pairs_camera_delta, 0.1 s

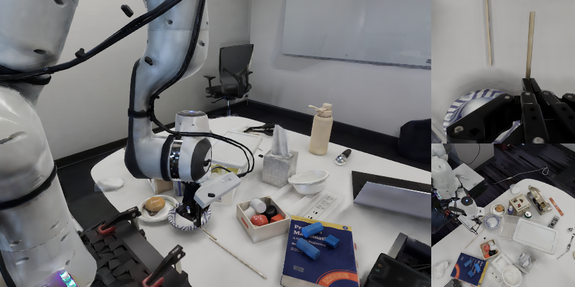R -54 233 768, 1 89 46, -71 33 -62, 4. Camera 649, -2 -90 -44

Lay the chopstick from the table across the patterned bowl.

position x=-4 y=-30 z=+72 rotation rx=-1.1 ry=-0.7 rz=-0.9 grip=-3
